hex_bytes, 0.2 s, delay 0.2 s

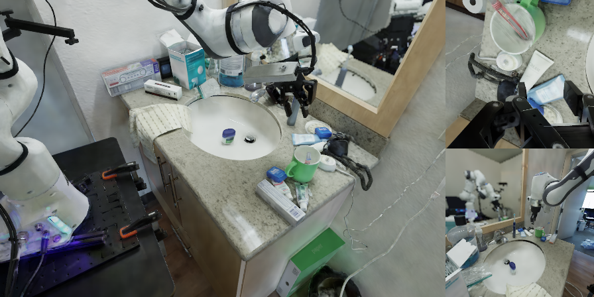R 214 429 589, 39 91 -14, -72 40 57, 47. Camera 597, 1 70 72, 100 -1 0

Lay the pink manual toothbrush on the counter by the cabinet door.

9357778467D990D5FD892
